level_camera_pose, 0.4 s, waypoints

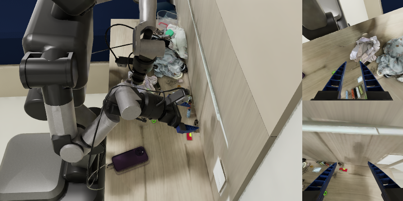R 151 888 657, 82 54 18, 21 1 -98, 102. L -66 1004 953, -20 95 25, 28 -19 94, 42. Camera 1149, 0 77 64, 100 0 0
R538722414582554518521501402102 L484751488480595525528481594042

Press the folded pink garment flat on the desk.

L492751490481597512484485598043
